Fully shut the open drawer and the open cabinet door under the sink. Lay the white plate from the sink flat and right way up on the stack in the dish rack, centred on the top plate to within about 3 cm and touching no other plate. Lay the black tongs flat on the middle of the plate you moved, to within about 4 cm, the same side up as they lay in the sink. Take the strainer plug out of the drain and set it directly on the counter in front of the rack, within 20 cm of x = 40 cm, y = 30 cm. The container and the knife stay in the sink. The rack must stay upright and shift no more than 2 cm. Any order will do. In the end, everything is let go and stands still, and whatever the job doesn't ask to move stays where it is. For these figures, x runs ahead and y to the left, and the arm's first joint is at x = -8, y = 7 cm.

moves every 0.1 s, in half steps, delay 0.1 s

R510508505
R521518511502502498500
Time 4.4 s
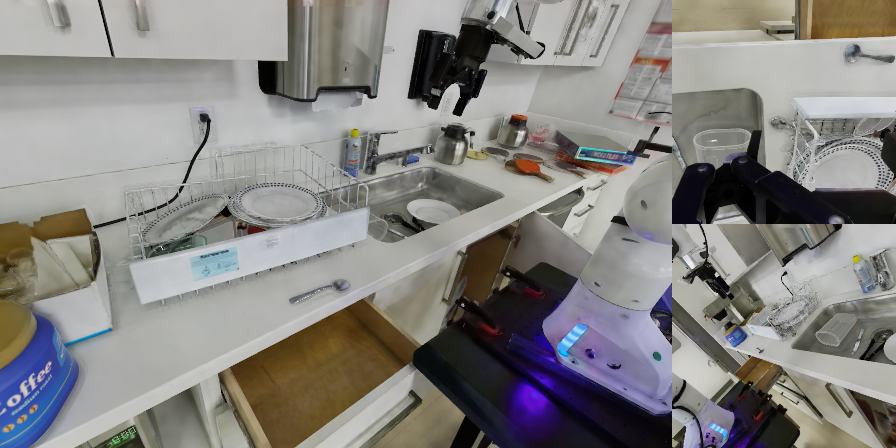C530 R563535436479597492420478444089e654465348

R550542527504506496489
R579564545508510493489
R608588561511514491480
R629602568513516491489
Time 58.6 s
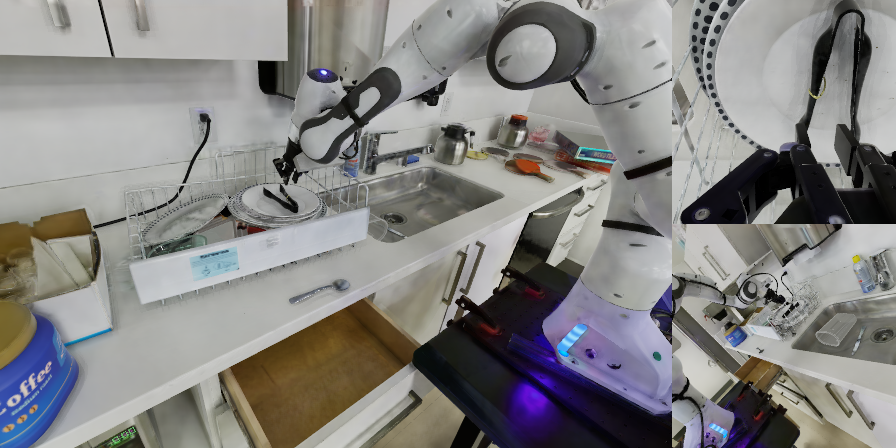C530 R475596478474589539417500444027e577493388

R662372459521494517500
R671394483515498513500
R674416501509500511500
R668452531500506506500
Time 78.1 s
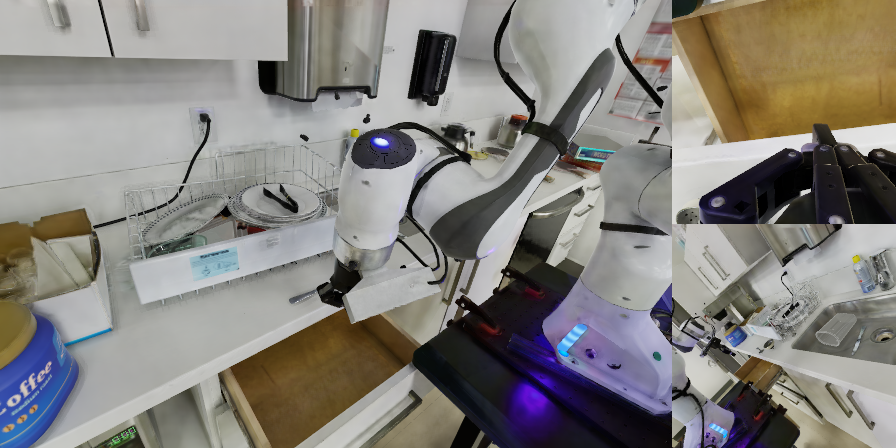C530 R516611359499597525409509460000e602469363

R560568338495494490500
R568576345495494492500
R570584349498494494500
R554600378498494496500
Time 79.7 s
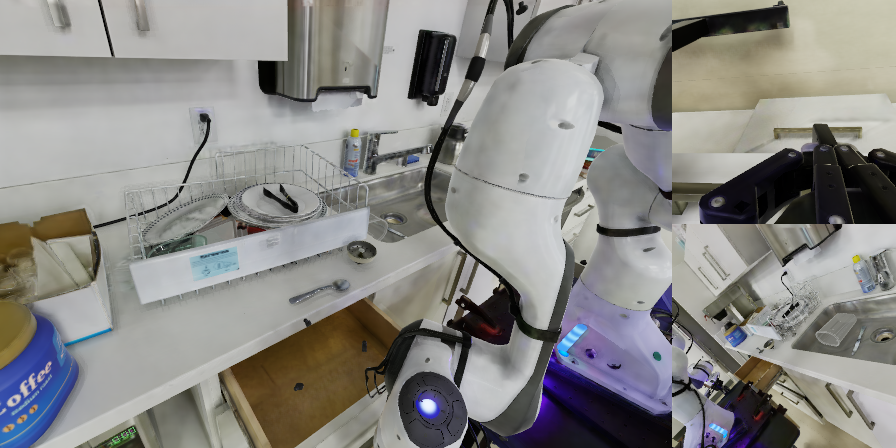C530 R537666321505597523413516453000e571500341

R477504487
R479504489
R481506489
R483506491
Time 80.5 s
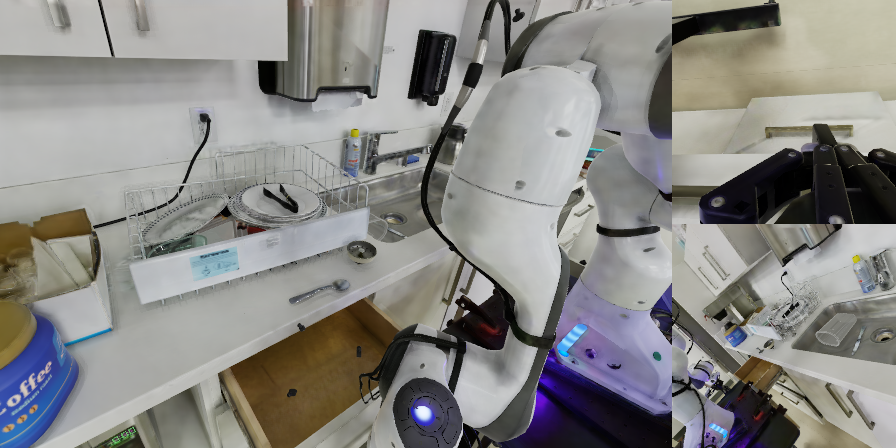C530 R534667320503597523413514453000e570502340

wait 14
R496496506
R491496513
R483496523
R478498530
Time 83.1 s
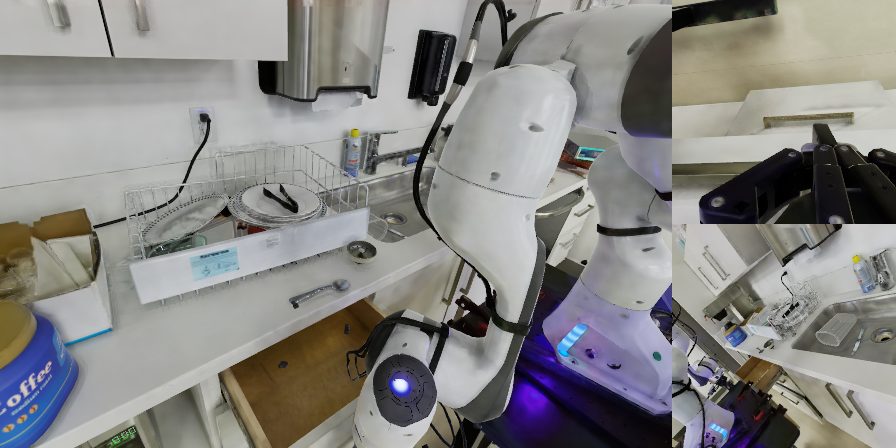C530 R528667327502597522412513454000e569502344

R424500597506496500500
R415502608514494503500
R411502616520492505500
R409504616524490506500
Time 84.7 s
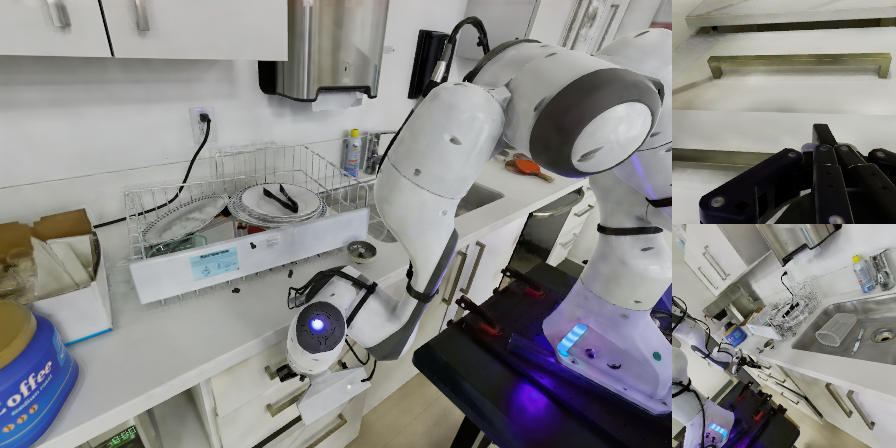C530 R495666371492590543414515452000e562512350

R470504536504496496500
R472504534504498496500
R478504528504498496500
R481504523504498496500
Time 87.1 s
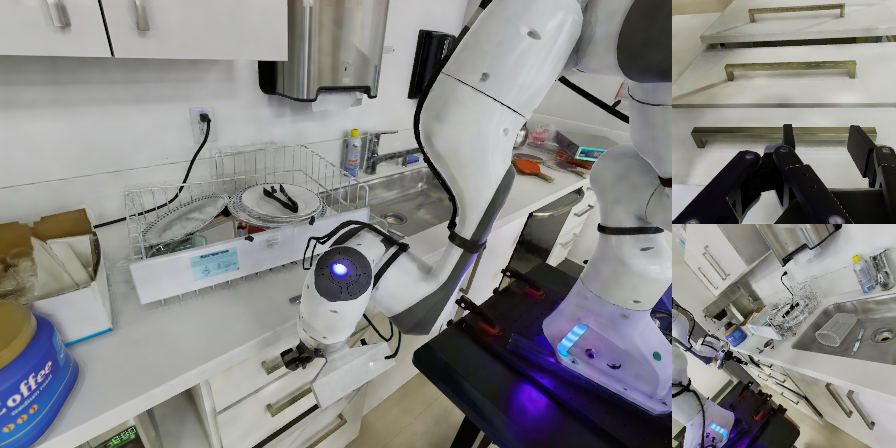C530 R501640359492594534414510449050e576489354

R548418495485498487534
R544442495489498489525
R536468498493498490517
R530486500495498490508
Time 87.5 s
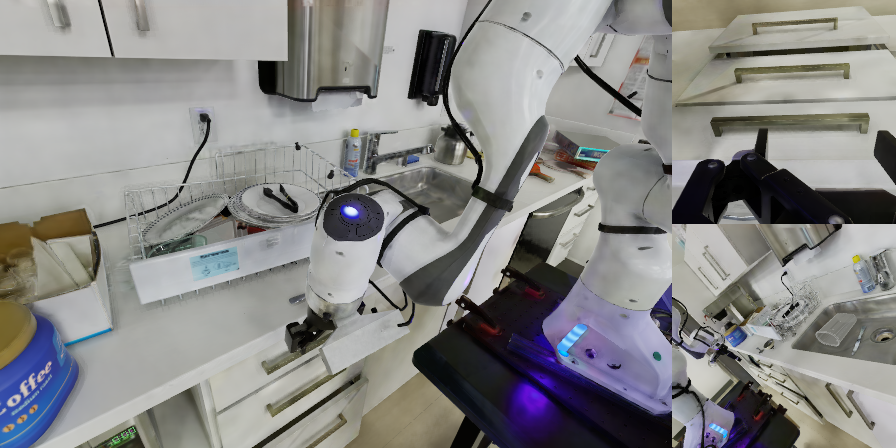C530 R504627358493596527414508449085e585480359

R524496502497498490500
R520498503497498490500
R518498503497498490500
R516498503497498492500
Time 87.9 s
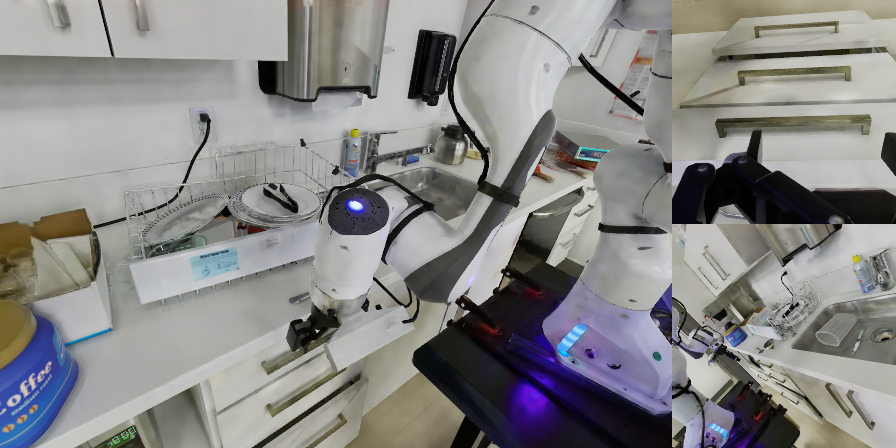C530 R506627358494596526414509449089e586479359

R512496503500498494500
R508496501
R506496500
R504498498
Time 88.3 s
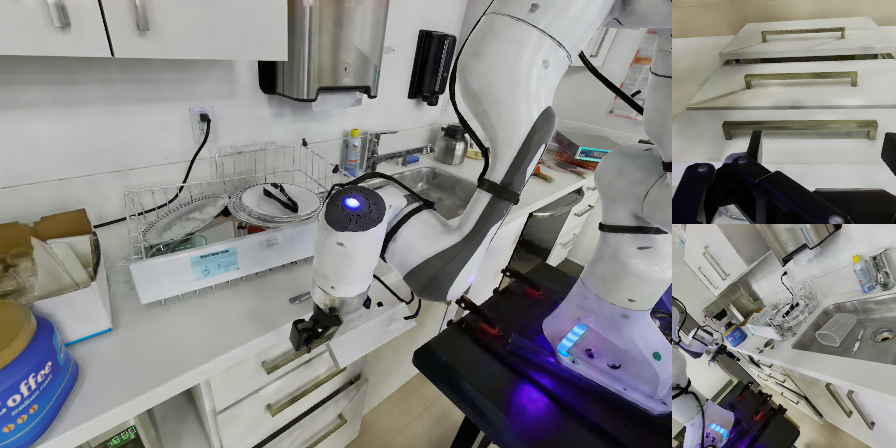C530 R507627358497597526415511448089e587478360

hold
hold
hold
hold
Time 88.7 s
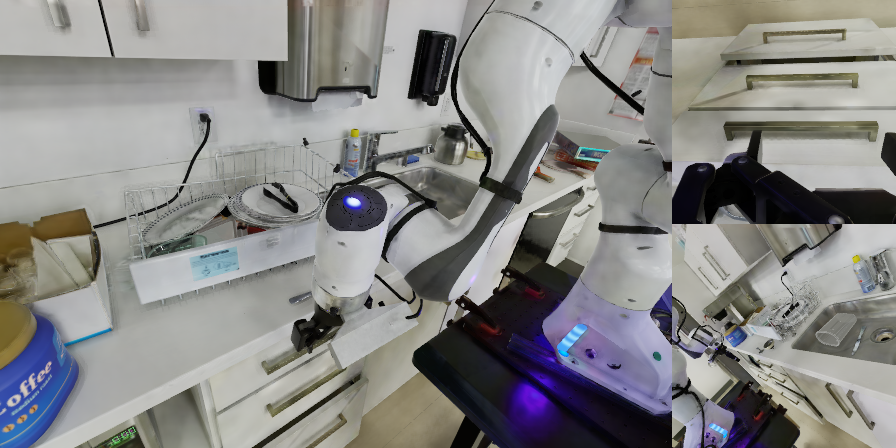C530 R508626358497597526415511448089e587478360

hold
hold
hold
hold
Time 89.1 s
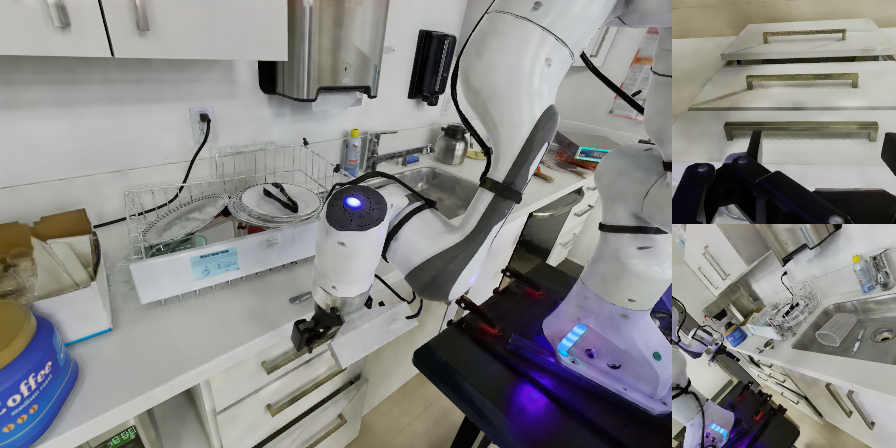C530 R508626358497597526415511448089e587478360

hold
hold
hold
hold
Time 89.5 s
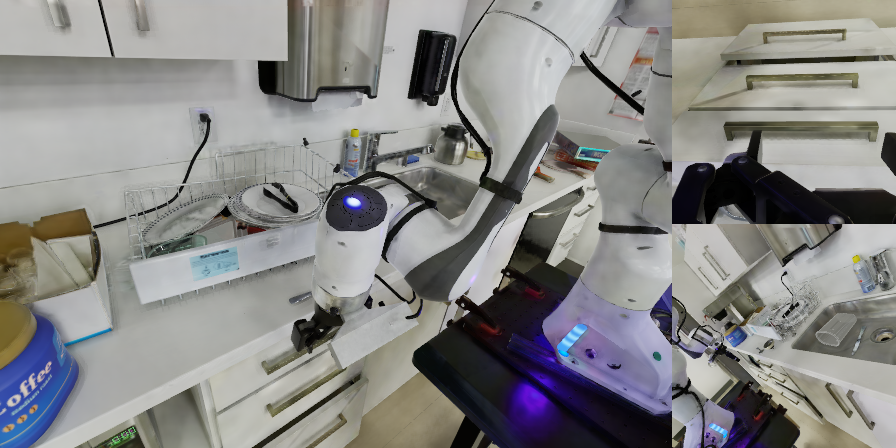C530 R508626358497597526415511448089e587478360

hold
hold
hold
hold
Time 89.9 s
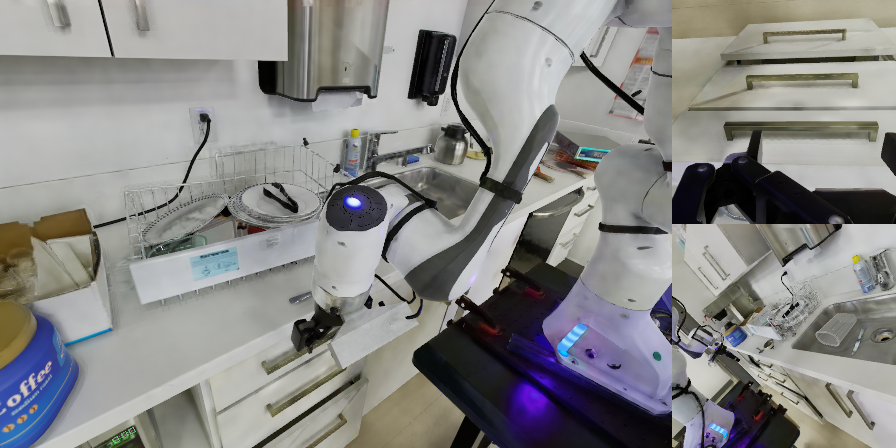C530 R508626358497597526415511448089e587478360

done
